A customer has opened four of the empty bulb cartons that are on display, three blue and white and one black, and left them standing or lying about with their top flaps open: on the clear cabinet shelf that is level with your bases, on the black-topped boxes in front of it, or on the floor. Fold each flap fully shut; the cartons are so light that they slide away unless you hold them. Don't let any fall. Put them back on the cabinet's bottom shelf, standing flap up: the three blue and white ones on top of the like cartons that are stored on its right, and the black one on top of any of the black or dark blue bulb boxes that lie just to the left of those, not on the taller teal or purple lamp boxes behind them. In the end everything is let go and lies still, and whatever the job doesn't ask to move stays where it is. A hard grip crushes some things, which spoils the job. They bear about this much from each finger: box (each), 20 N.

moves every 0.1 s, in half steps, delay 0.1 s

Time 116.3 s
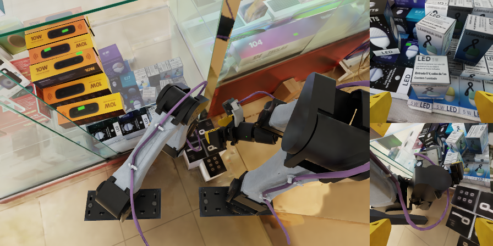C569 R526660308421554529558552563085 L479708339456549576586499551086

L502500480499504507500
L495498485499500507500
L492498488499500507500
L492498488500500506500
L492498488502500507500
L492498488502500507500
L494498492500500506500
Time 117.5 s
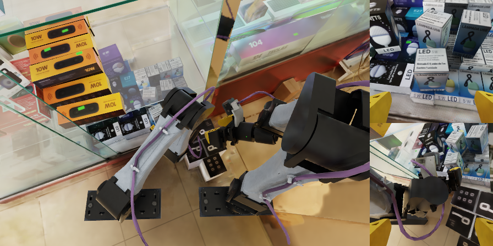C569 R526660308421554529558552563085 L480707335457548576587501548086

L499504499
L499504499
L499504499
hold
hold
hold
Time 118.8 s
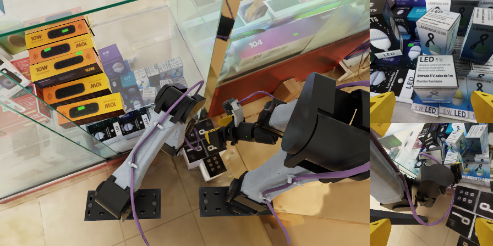C569 R526660308421554529558552563085 L475711343453548574586505552077

L490506543501502493494
L493492531505498491494
L502488524505500491494
L508490521505502491494
L508490521505502491494
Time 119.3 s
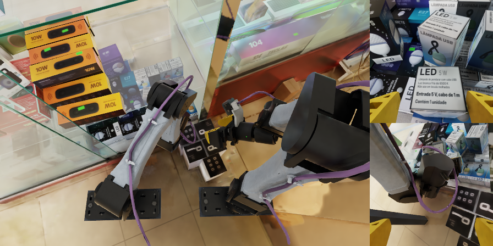C569 R526660308421554529558552563085 L471713347451548573585505553067

L508490521505502491494
L509492519504502493494
L508492518504502493494
L508492518504502493494
L508492515504502493494
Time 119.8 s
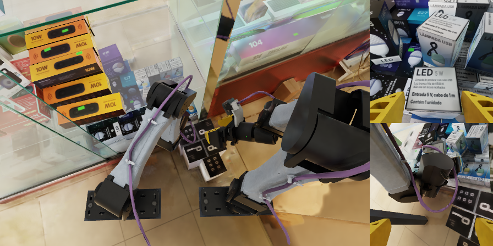C569 R526660308421554529558552563085 L471712348452548573585504553056

L509492514504500496494
L507492510503500497494
L506492508503500497494
L504494504501500499494
L504492504501500499494
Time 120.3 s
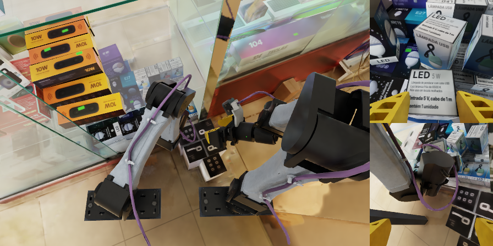C569 R526660308421554529558552563085 L472712349453549574585502553045

L503494503501500499494
L503494503500500500494
L501498499500500500494
L500502497499500501494
L498504496499500501495
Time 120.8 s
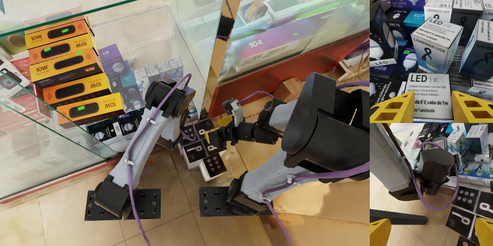C569 R526660308421554529558552563085 L473711350454548574585501553034

L497504494
L498504496
L498504496
L496504496
L496504496
L498504496
L498504496
L497508497
L496514496
L497520497
L498524496
L497528494
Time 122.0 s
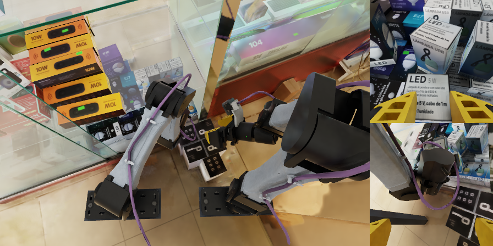C569 R526660308421554529558552563085 L473711351454548575585500553031

L492534488
L491534486
L492534488
L494530489
L494528489
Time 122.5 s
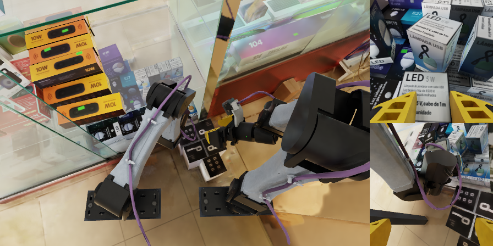C569 R526660308421554529558552563085 L473713351454548575585500553031

L494528486
L494530486
L492530485
L492528485
L491530483493500502500
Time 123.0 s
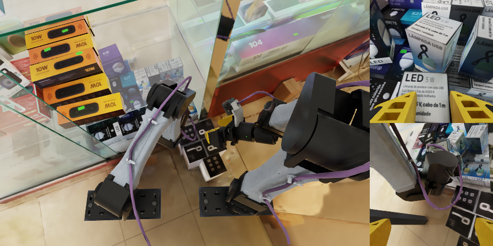C569 R526660308421554529558552563085 L473714352453547575585499553031

L492530485493500502500
L492528485493500502500
L494528483493502502500
L500500500500500500500
hold
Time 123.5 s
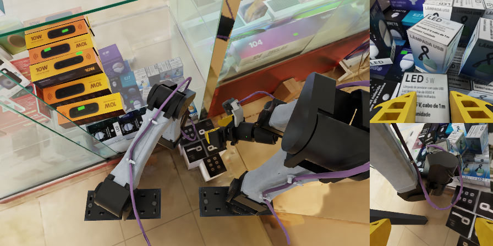C569 R526660308421554529558552563085 L473714352452545575584498554031

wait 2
L497484492499498501500
L496468483499494501500
L499460469497494500510
L505452462497492500510
L519450458503496500526
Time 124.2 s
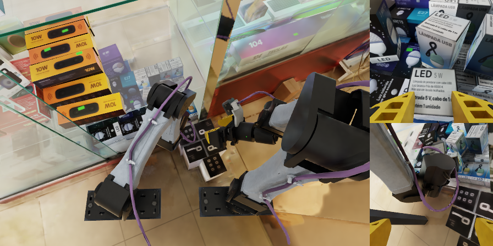C569 R526660308421554529558552563085 L472713347452548573584501555038

L526452454506496500521
L528456449507500501531
L525460447507502504521
L520472464506504503516
L519482482504504501506
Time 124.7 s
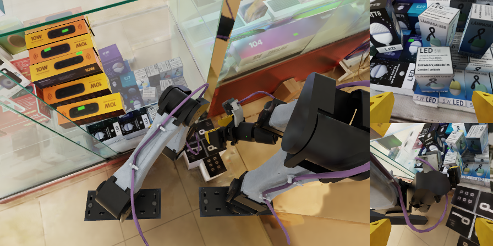C569 R526660308421554529558552563085 L477710337455550574586503550081

L510482498507500501500
L506480503507498501500
L502480504507498501500
L500480503507496501500
L500480503507496501500
L500480503507496501500
L499482504507496501500
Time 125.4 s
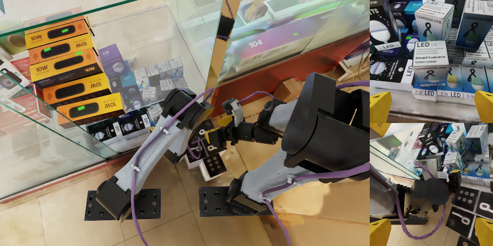C569 R526660308421554529558552563085 L480710334458550575588503547086

L499482504506498500500
L502484507
L503488508
L506492508
L503496506
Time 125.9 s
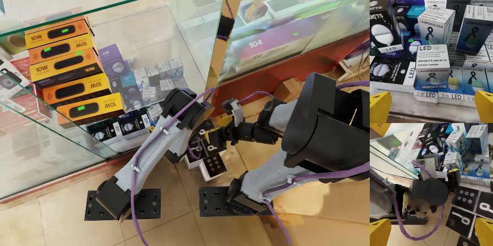C569 R526660308421554529558552563085 L479708334456549576588503548086

L502498504
L503498503
hold
hold
hold
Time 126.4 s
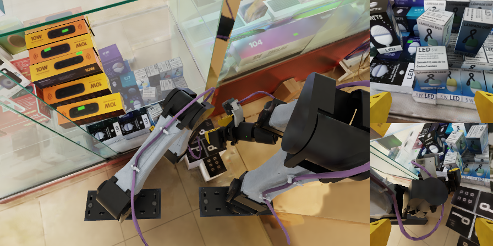C569 R526660308421554529558552563085 L480708335457548576588502548086

hold
hold
hold
hold
hold
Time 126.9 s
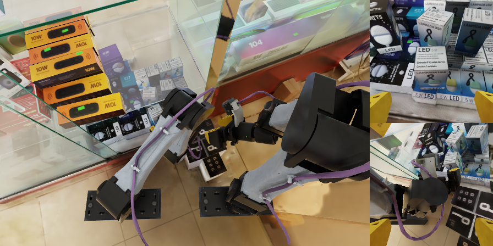C569 R526660308421554529558552563085 L480708335457548576588502548086

hold
hold
hold
hold
hold
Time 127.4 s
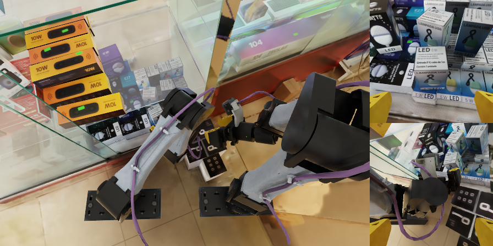C569 R526660308421554529558552563085 L480708335457548576588502548086

done
